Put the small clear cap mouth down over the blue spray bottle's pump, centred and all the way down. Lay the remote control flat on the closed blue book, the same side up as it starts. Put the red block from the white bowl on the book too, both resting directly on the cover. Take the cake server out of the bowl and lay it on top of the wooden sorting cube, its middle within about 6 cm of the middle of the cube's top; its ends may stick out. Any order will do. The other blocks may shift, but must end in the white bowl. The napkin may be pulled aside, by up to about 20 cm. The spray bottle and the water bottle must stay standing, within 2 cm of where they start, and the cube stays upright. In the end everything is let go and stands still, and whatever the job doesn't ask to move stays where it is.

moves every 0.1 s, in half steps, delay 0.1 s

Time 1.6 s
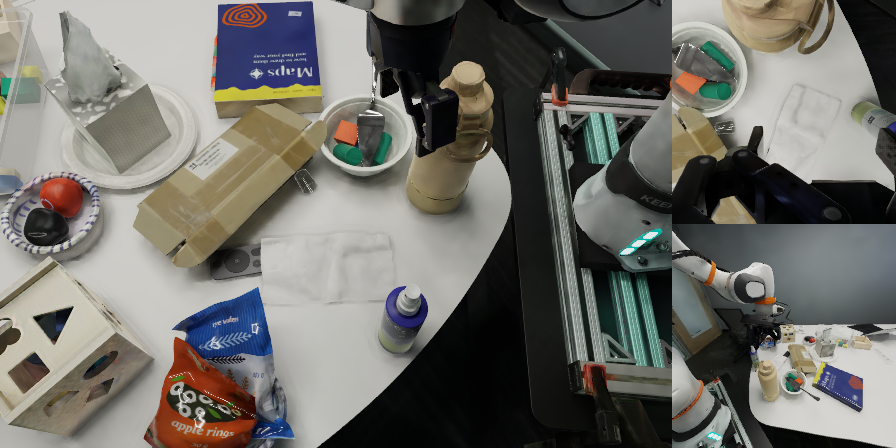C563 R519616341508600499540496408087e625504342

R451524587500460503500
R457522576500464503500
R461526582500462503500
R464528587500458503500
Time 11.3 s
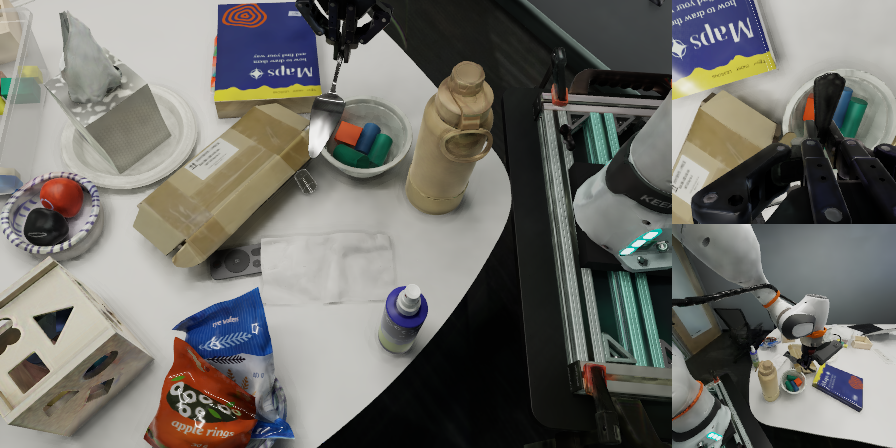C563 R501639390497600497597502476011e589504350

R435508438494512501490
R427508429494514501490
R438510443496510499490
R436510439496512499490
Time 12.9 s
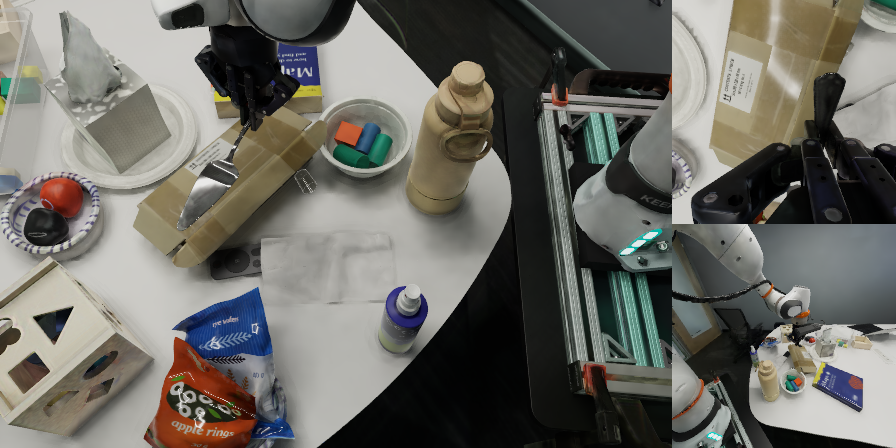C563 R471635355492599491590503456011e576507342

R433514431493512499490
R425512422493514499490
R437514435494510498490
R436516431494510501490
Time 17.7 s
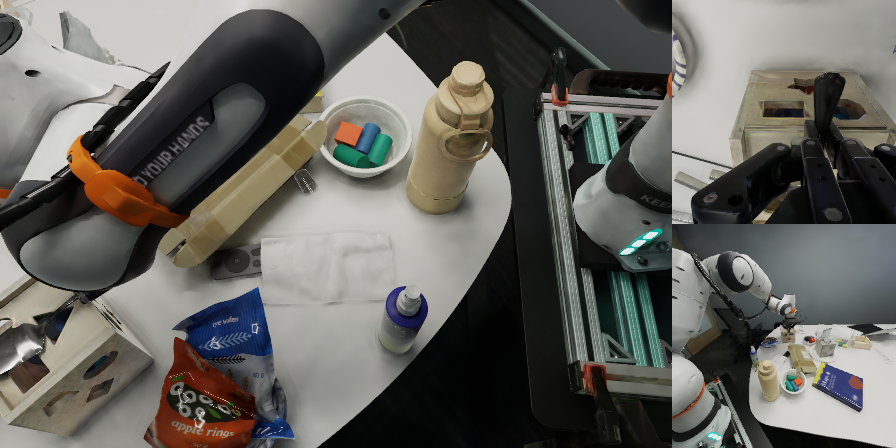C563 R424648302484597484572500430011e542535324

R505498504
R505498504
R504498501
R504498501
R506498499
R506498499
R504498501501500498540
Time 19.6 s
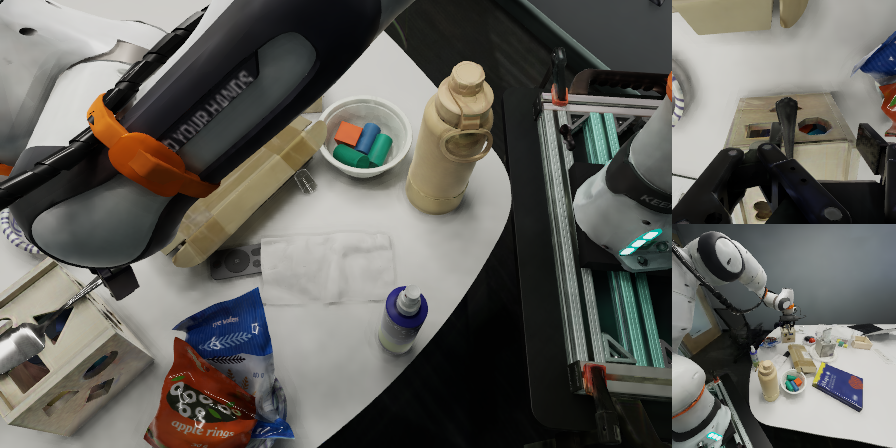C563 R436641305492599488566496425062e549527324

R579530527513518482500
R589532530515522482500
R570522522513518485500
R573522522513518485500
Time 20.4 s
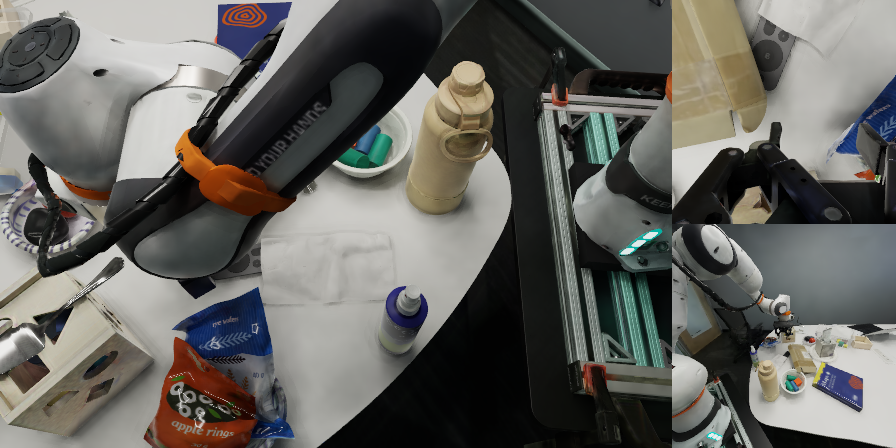C563 R458651311509600497552493415062e553523323

R575524523513518485500
R583528528515520482500
R567520522513516487500
R569520524514516486500
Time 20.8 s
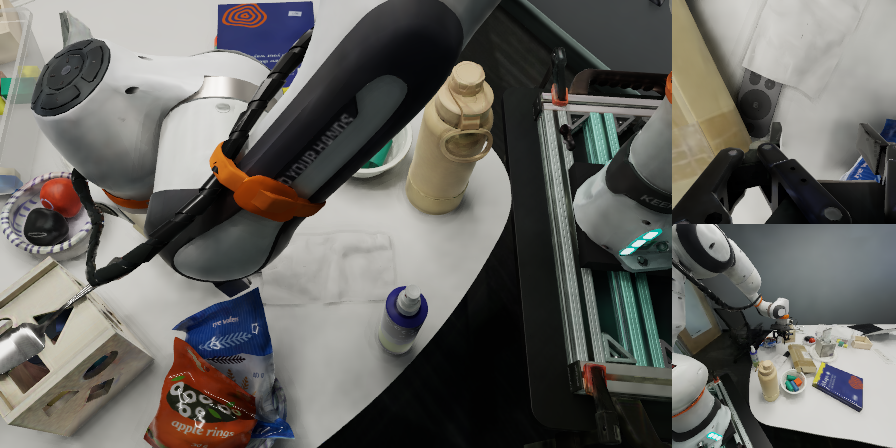C563 R469655314517599500544493410062e555522323

R573522525514518486500
R583526528517520483500
R565520523514516486500
R567520522514516486500
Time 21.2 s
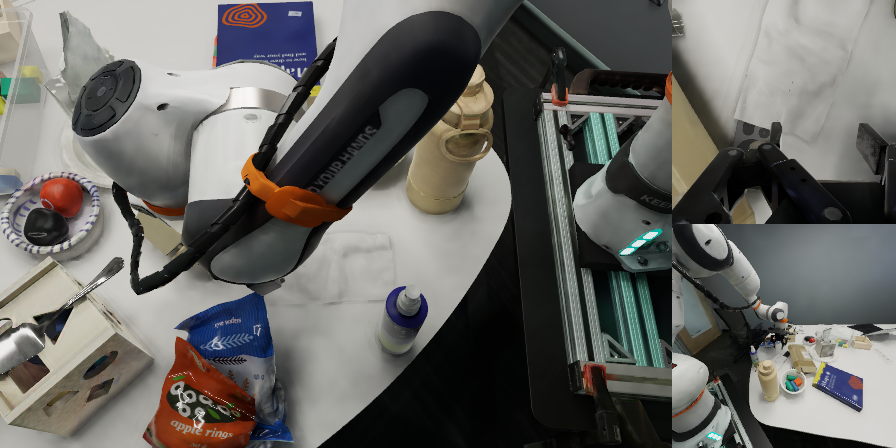C563 R480660317525597503535494407062e556521323

R572522523516518484500
R582526527517520483500
R560518522513514487500
R557526522512512489500
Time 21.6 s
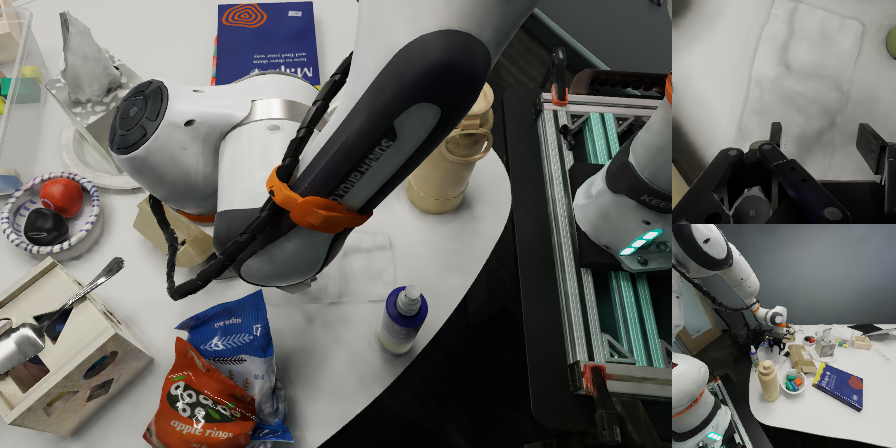C563 R491664320534594505527495404062e556521323

R560536522512512489500
R547530518512510492500
R538542516509508495500
R525550513508504499500
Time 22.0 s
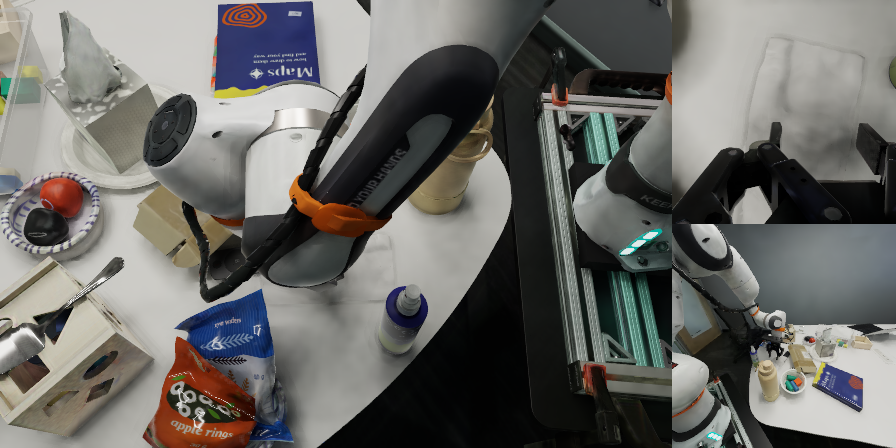C563 R500668323540592506522497402062e556521322

R515554510507504501500
R506558508506502502500
R500556503505502504500
R494548498503502505500
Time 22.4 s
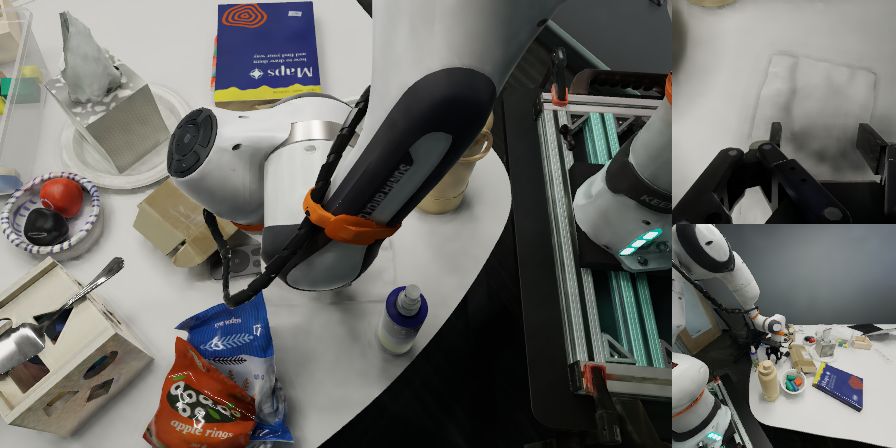C563 R505673325542591507521498402062e555522322

R491544495
R490538494
R487536494
R487536494
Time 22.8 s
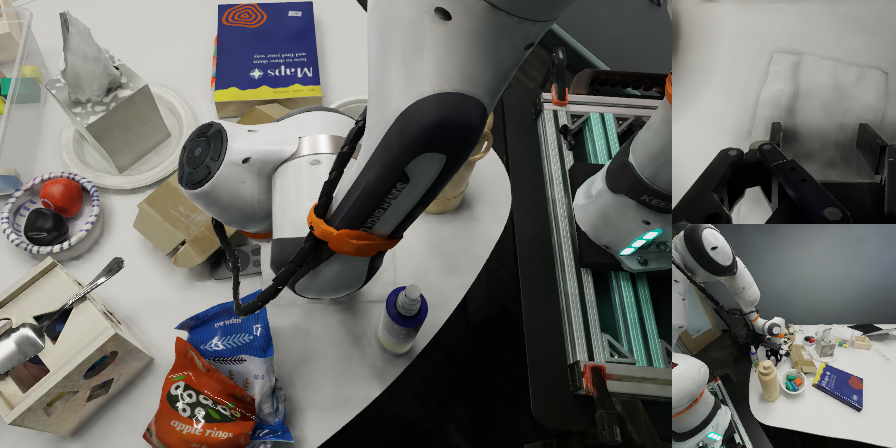C563 R506677325541591508521499402062e553524321

R487538494
R485540496
R485534496
R484528494
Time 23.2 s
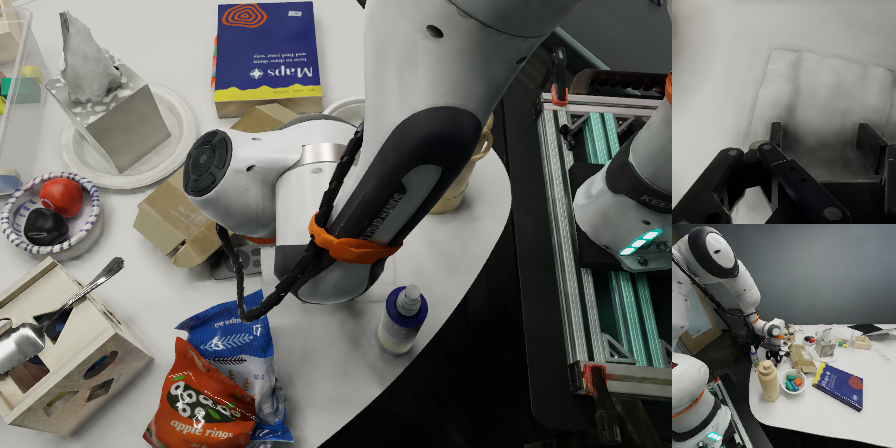C563 R506680325541591508521500402062e552525320

R481524495
R481520495
R481518495
R485516496
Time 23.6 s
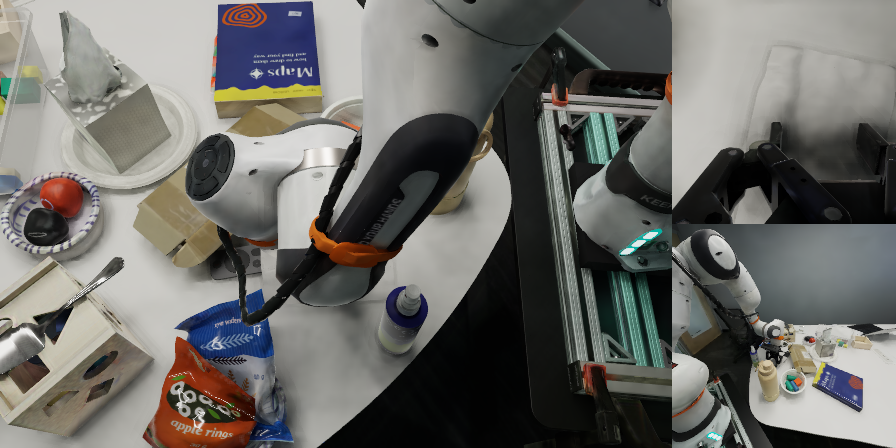C563 R506681325540591508521500402062e551526320

R487512497
R488510498
R491510498
R494510501
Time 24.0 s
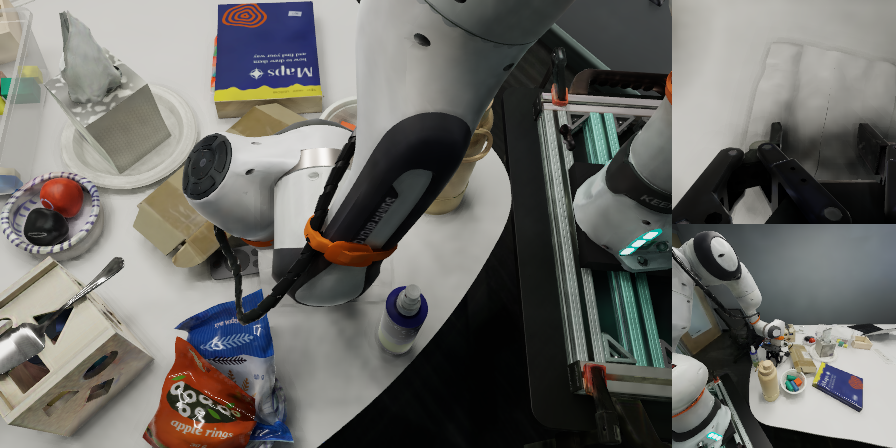C563 R504682324540591507520499402062e550527320

R497510500
R497510500
R497510500
R497510500
R497510500
R497510500
R497510500
R497510500
R497510500
R495508493503492500500
R492506488503486500500
R486506473503476500500
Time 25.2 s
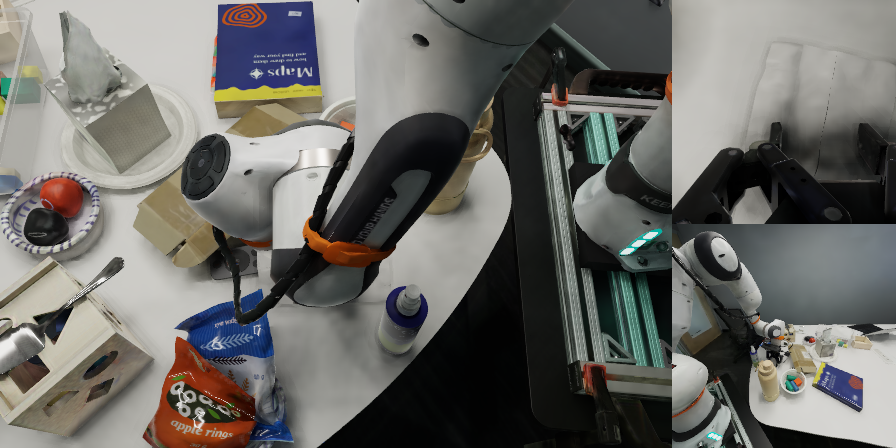C563 R504682324540591508520499402063e550527320

R484506463503468500500
R482506456501462498500
R483506452503458497500
R483506452503456497500
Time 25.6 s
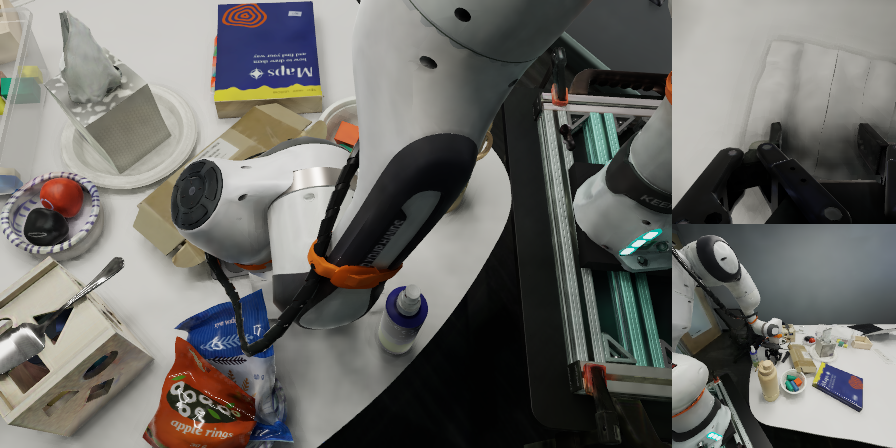C563 R501682319537592512532499405063e550528318

R484506453504454495500
R486502454504454495500
R486496454504456495500
R492466472504468495500
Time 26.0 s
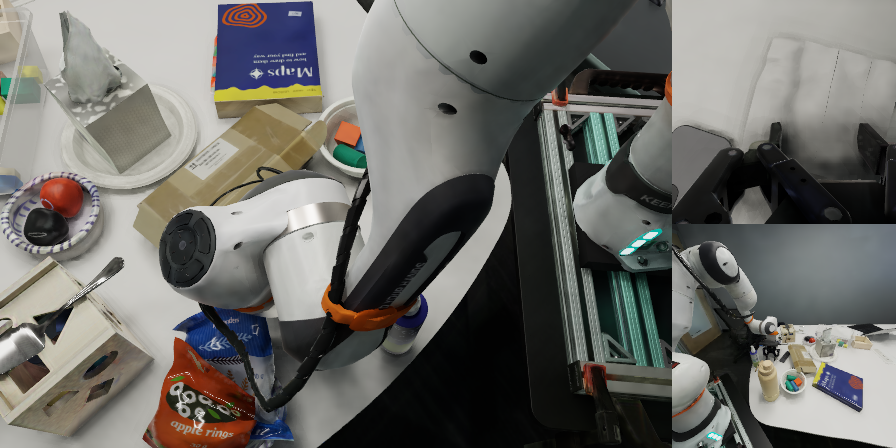C563 R497682311533592519549500413063e550529315

R496436489503480497500
R492426516499496507500
R488420537494508516500
R485426555489518525500
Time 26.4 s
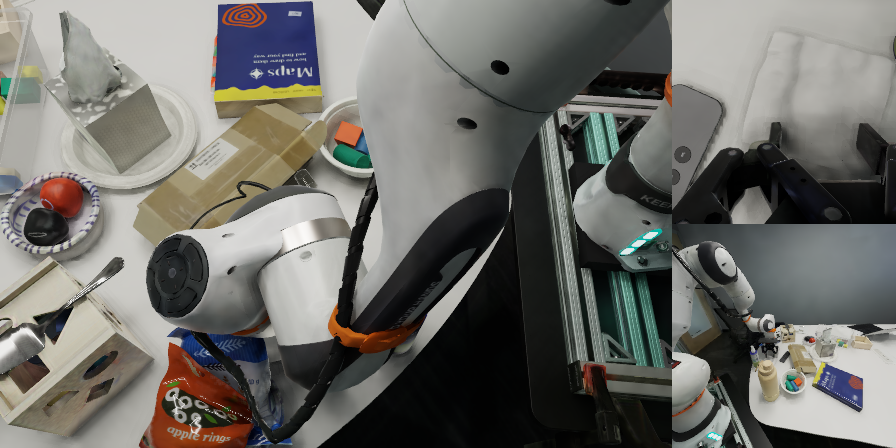C563 R493678307529593520555501417063e551528314

R487436562487524531500
R492444563485528534500
R494448560483530536500
R498452553483530536500
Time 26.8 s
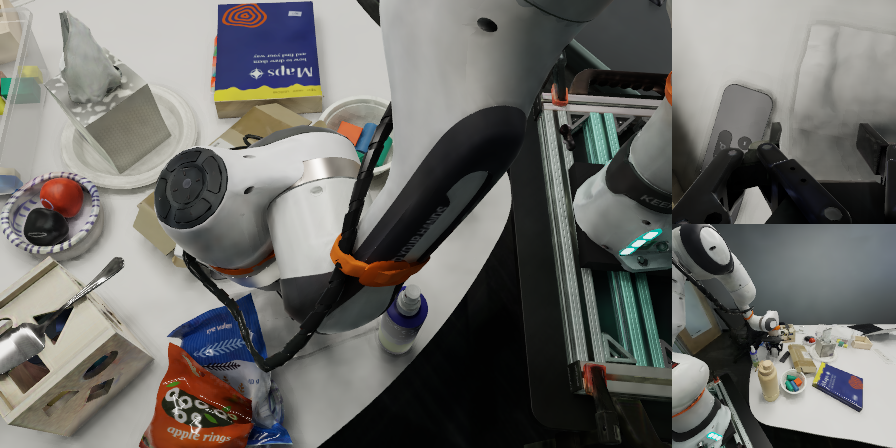C563 R486672315515598511545503411063e556522320

R501454545484528531500
R507458535487522525500
R510462529489518519500
R513466522492514516500
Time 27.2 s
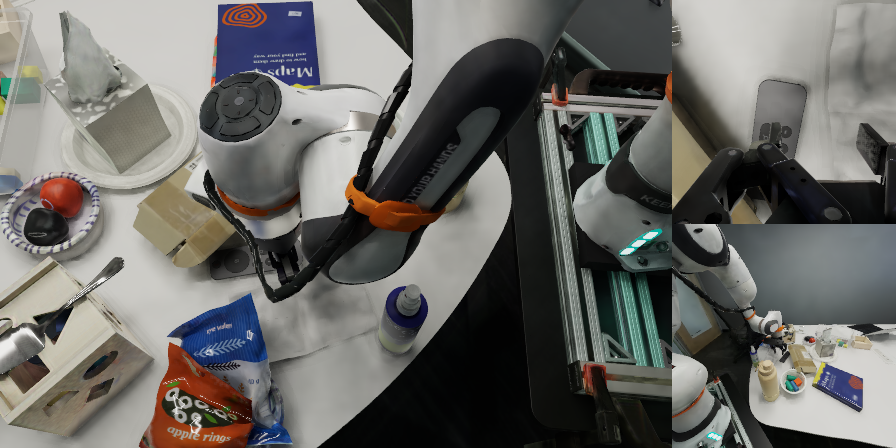C563 R481668322500600503531503405063e559518326

R513470516491510514500
R514474514493508512500
R515476510494506510500
R514476512494504510500
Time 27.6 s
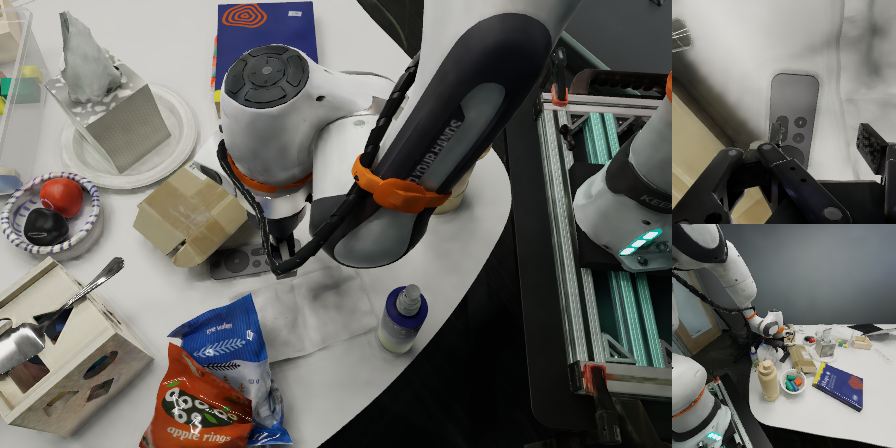C563 R480666325492600500522502403063e561516328

R514476512494502510500
R516476508494500508500
R520478507496498505500
R522480502
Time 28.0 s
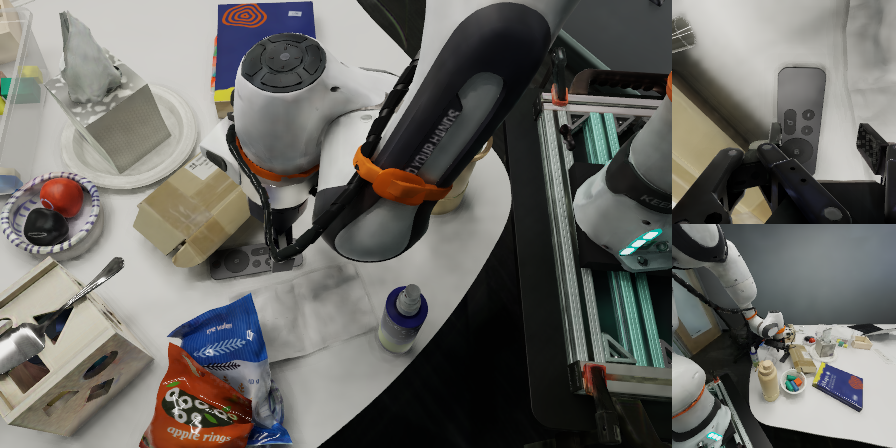C563 R478665327487599498518501402063e561516329

R523482501
R523482498
R523482498
R520484498
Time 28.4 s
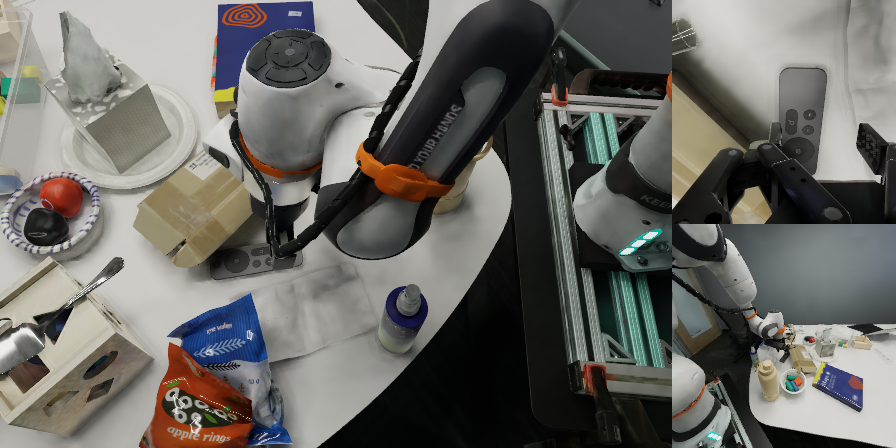C563 R479665327486599498518501402063e562515330

R514488499
R508492499
hold
hold
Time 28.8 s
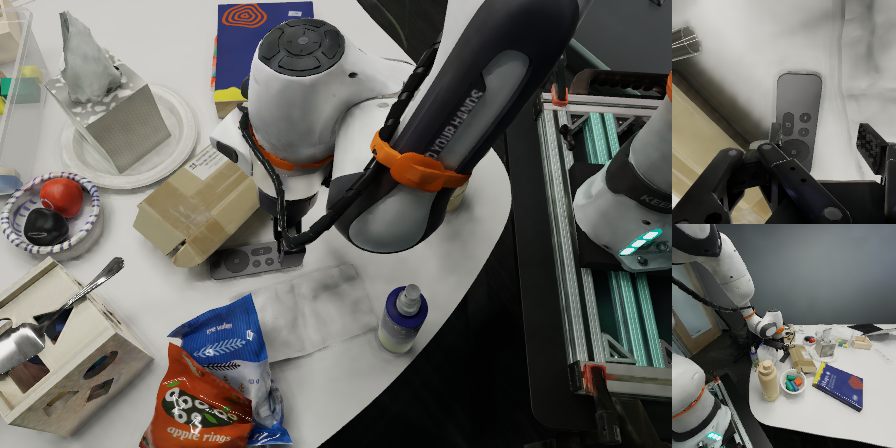C563 R481662327486599497520500402063e565513331

R497504500
R497506500
R497506500
R497506500
R497506500
R497506500
R497506500
R497504500
R496502499
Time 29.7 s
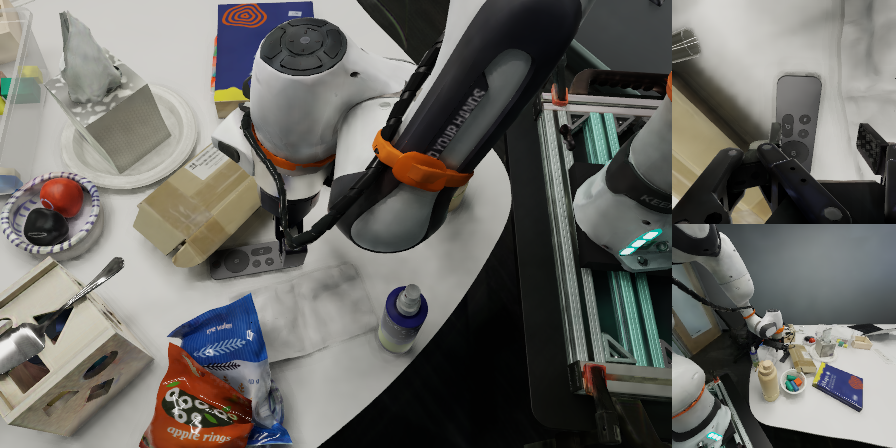C563 R482663327486599497520500402063e565513331

R494500501
R496500499
hold
hold
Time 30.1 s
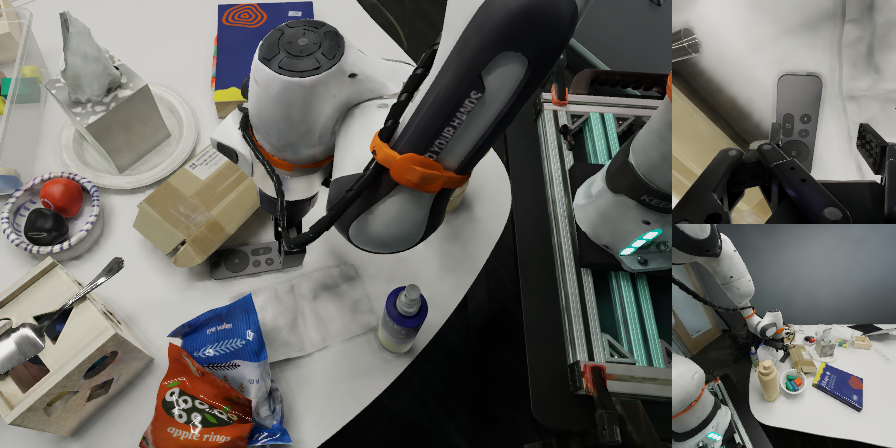C563 R481663327486599497520500402063e565513331

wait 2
R500516503
R501532506
R499554507500502500500
R495566509
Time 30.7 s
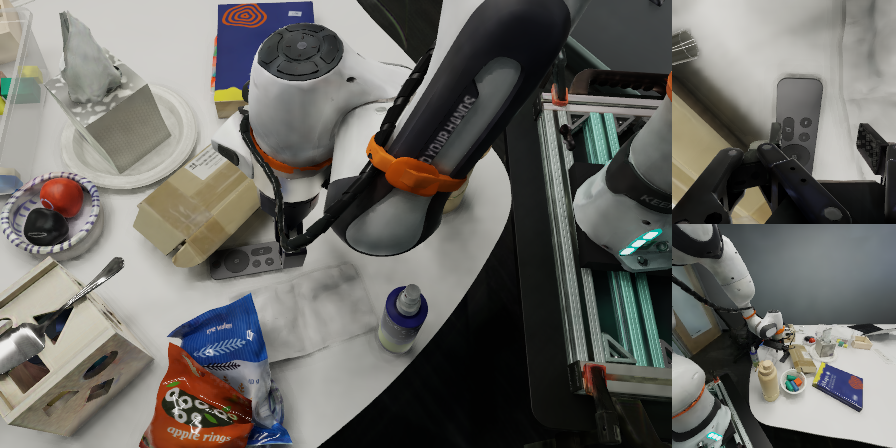C563 R482665327487599497520500402063e563514330

R492558509
R491552511
R489544509
R489534507
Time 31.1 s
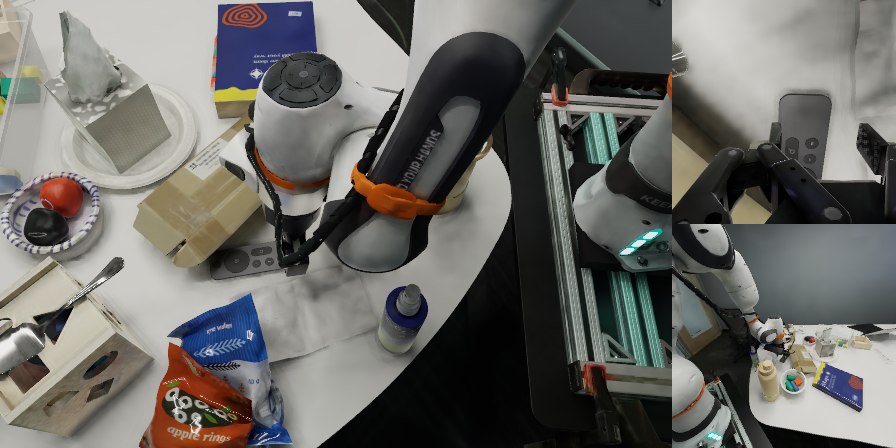C563 R482673328488599498519500402063e557519329

R489528507
R491524505
R491522505
R492514504
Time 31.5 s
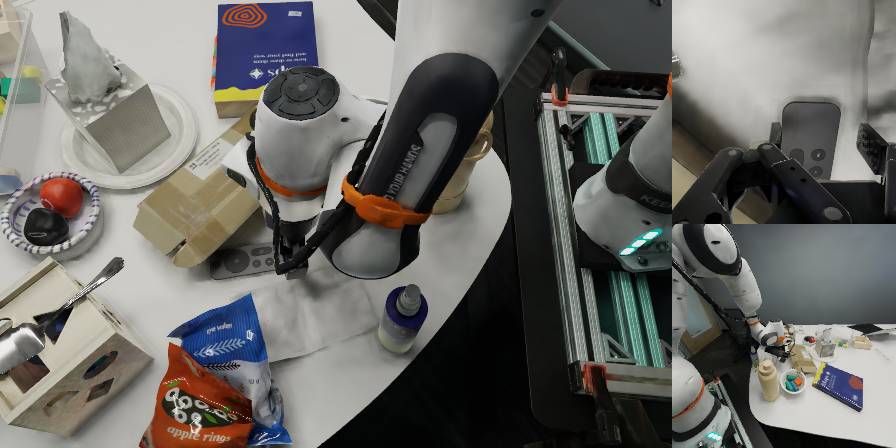C563 R482678329488599498519500402063e553522329

R492514504
R492514501
R492516501
R493514502
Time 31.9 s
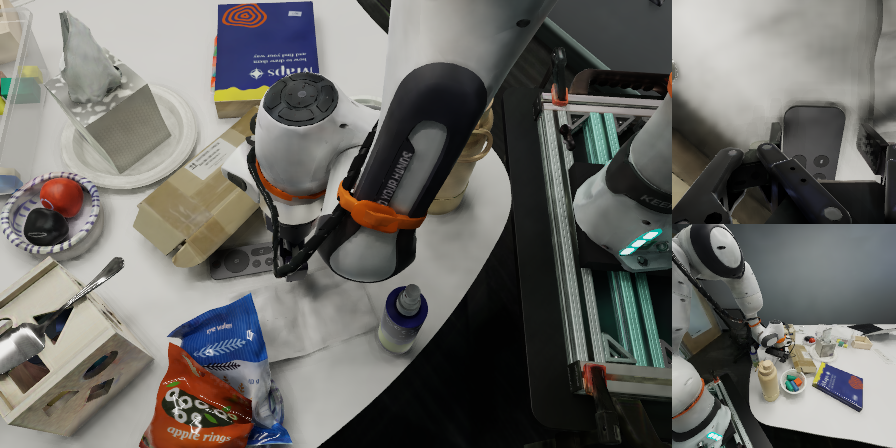C563 R482680329488599498519500402063e551523330

R493510502
R493504502
R493500502
R493498502
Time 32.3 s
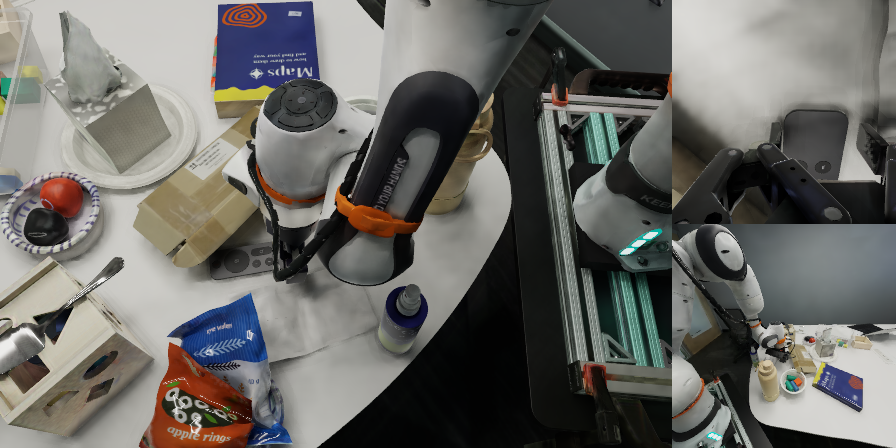C563 R481682329488599498519500402063e550525330

R495498503497502503460
R497500503499502502460
R502500501500500500460
R503500500500500500460
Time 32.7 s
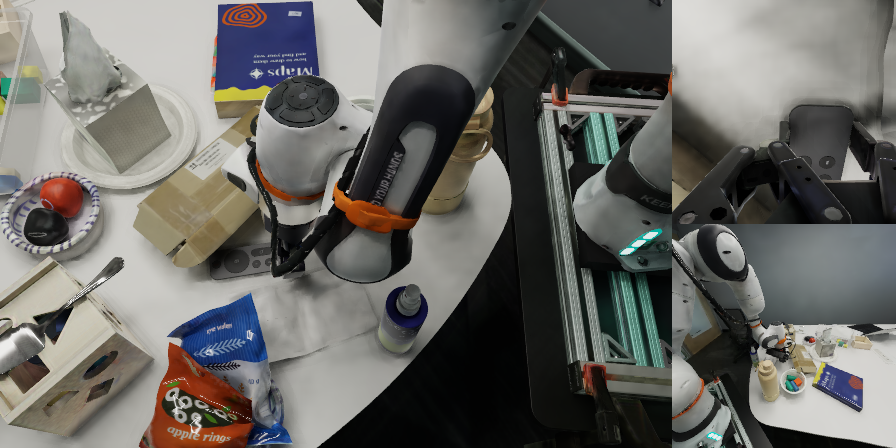C563 R480682329486599497518500402050e549525331

R503502500500500500460
R503502500500500500460
R503502500500500500460
hold
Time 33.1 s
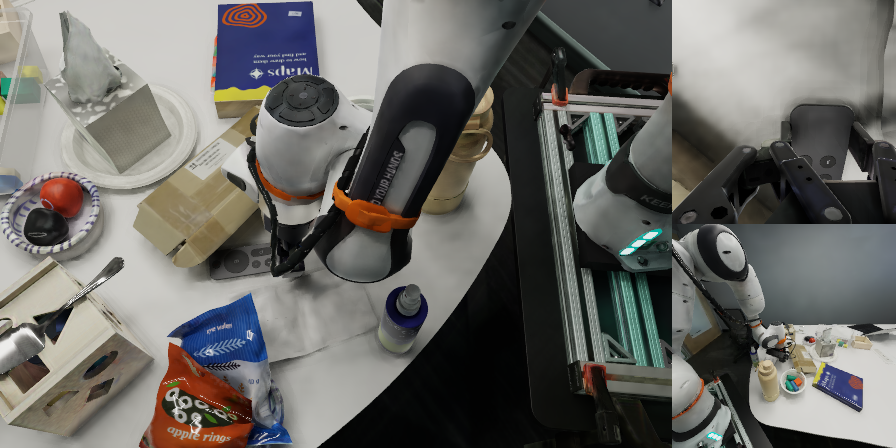C563 R480682329486599497518500402048e550525331

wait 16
R511488493
R517474488
R529460477
R540446468
R546424458
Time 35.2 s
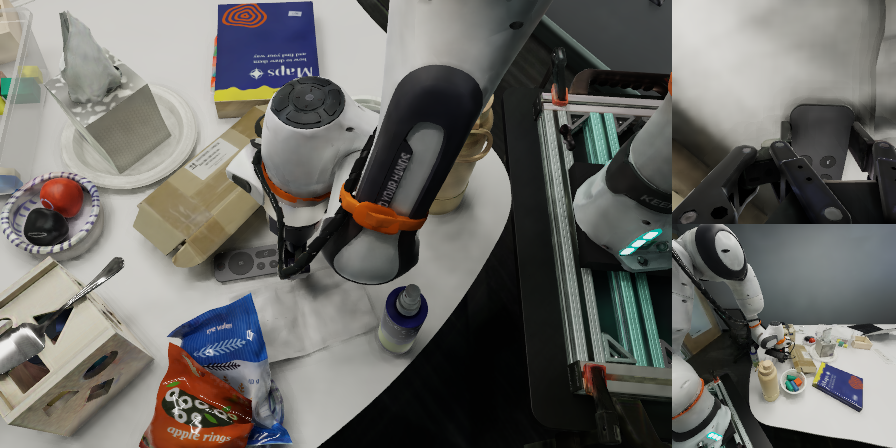C563 R483681328487599497519500402048e551523330

R548404452
R538370464
R528344476
R514356517
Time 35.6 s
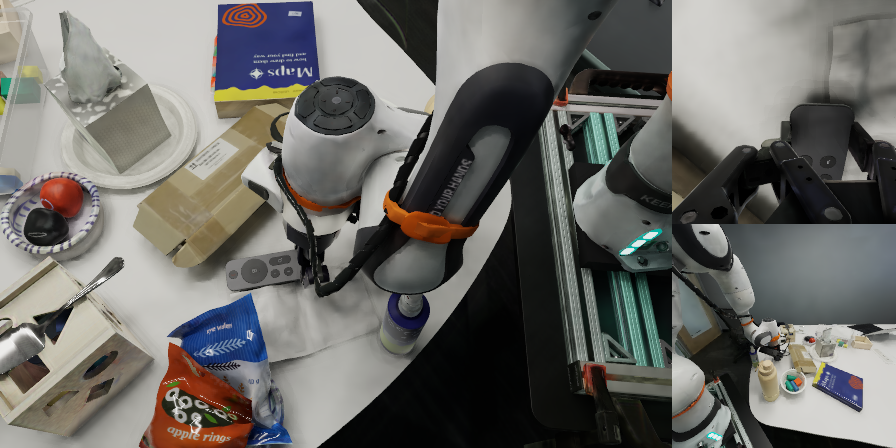C563 R489673323487599498520501402048e560517328

R507378550497506500490
R505408575497506500490
R501438587498506499490
R497460591
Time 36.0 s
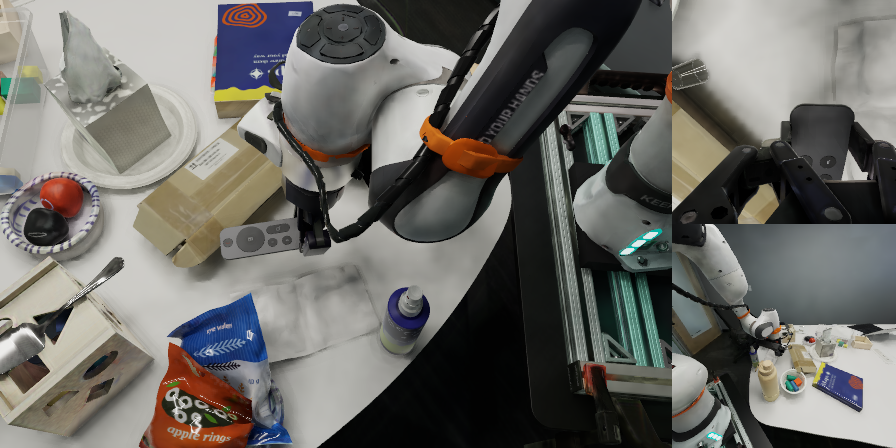C563 R489659330486599498518501402048e572509332

R491470594498502499490
R491474570
R489474569497502500490
R484474570
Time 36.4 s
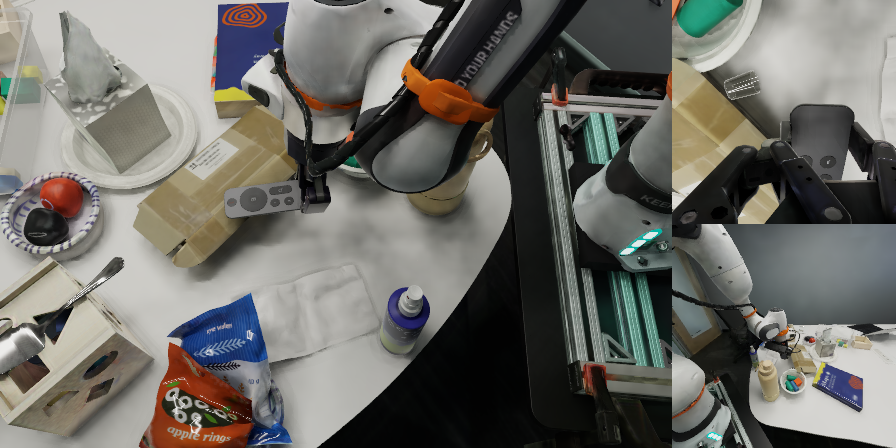C563 R489658344486599499517502401048e573508337

R480474583496504499490
R479476569
R475476573
R473480576
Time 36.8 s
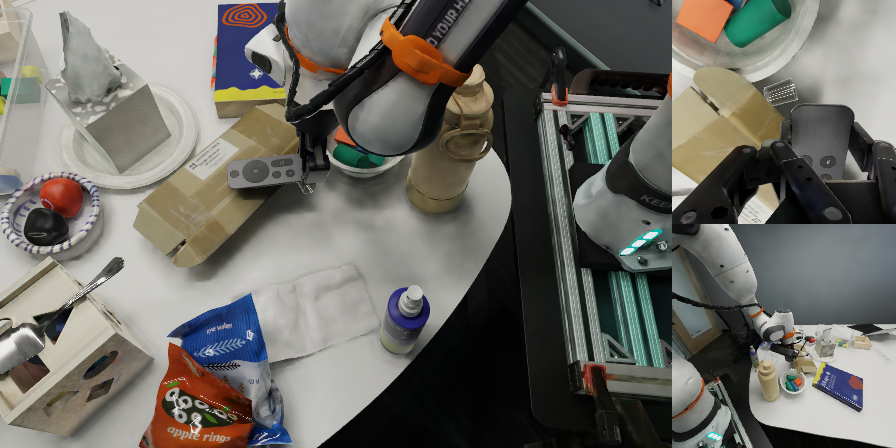C563 R489657355486599499515501401048e573509340

R471482588497502500490
R474484572
R473484576
R472484578498502499490
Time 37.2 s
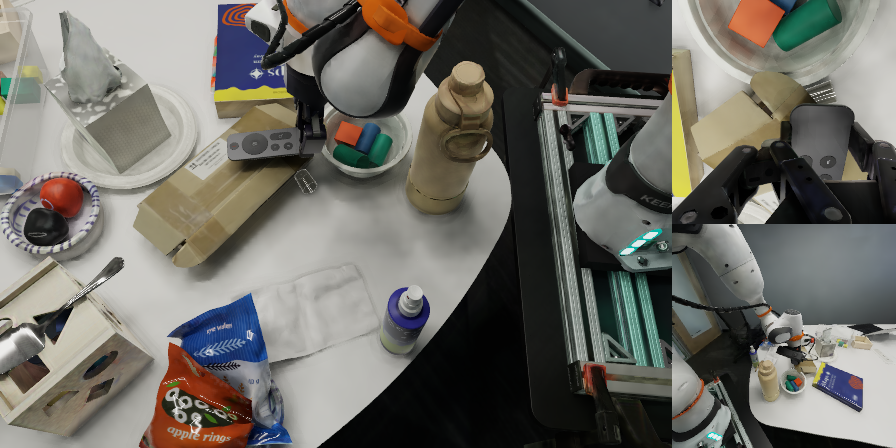C563 R488657367486599499514501401048e571509342

R470484589
R473482573
R472482578497502500490
R471482582
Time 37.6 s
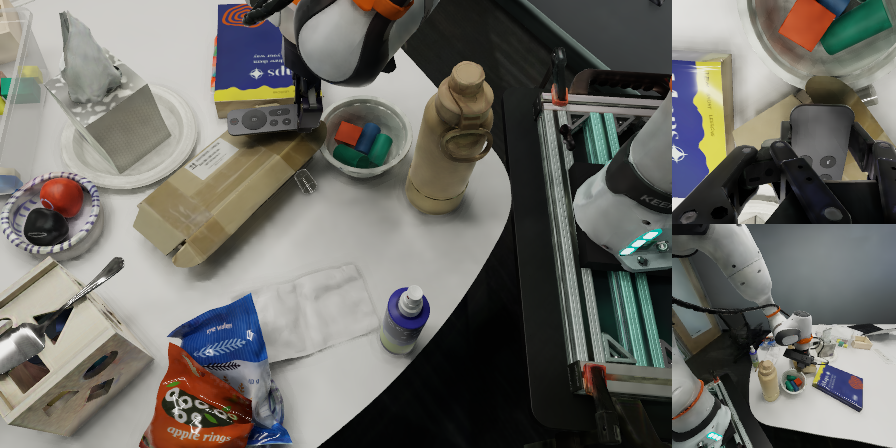C563 R487657378487599499513501401048e568511345

R468482591497502500490
R471482575
R470484579497502500490
R471484582
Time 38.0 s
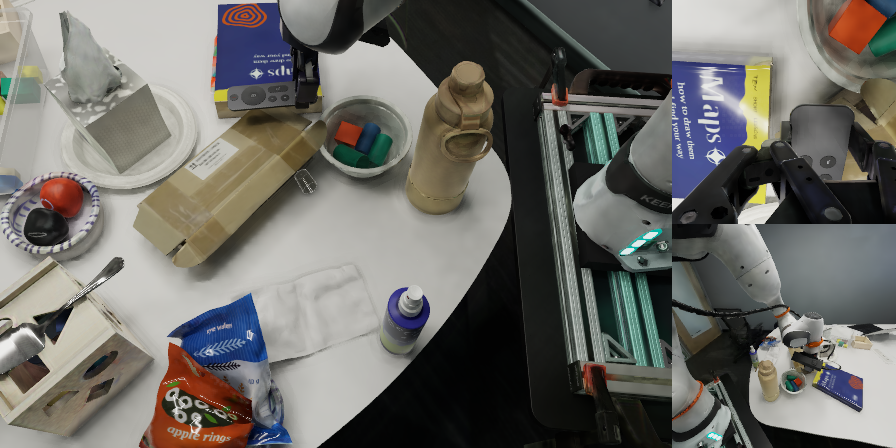C563 R486657390487599499512501401048e566513349

R469482594499502502490
R470482577
R470482579497502500490
R469480584
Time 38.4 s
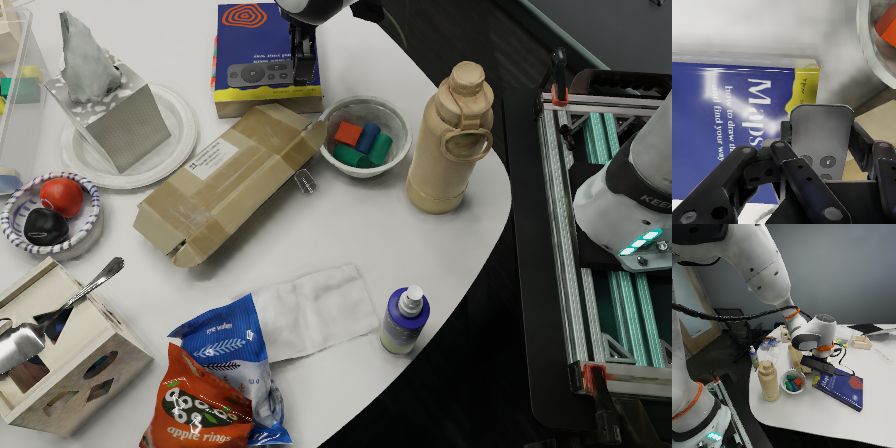C563 R485658401487599500511501401048e562515352

R467480595497502500490
R470480579
R471480582499502502490
R468482585
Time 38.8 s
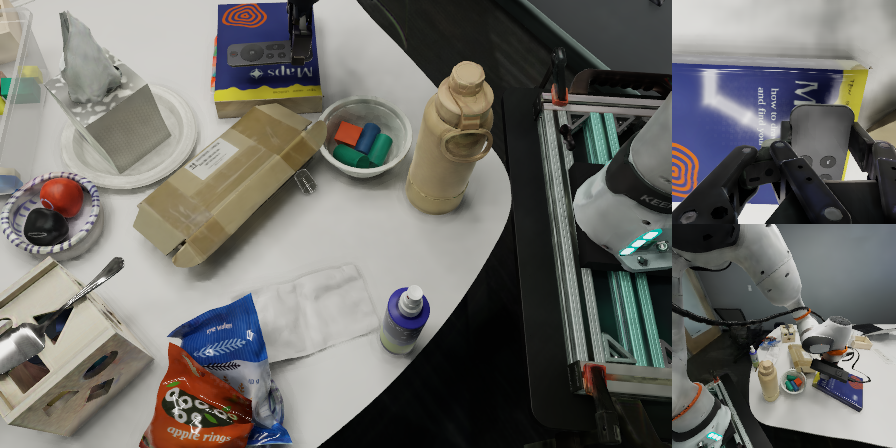C563 R484658413487599499510501400048e559518356

R467480595497502503490
R469498597
R471512588
R470512564
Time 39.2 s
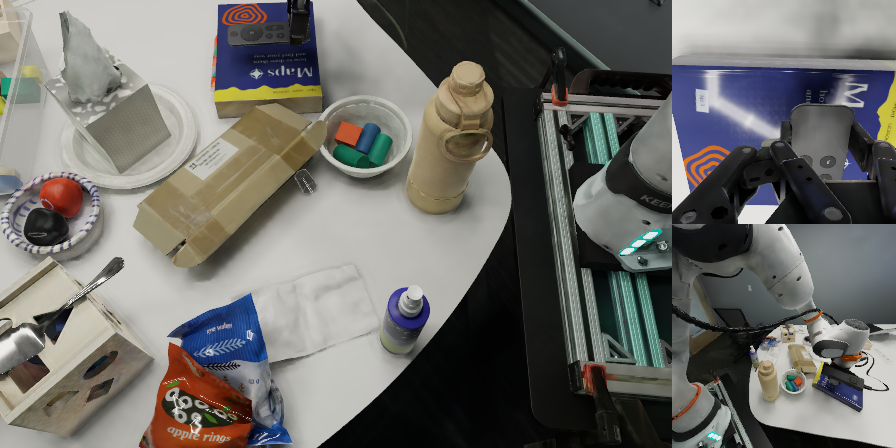C563 R483659425487599500508501400048e556522361

R470520545
R469518531
R471514525
R472506524
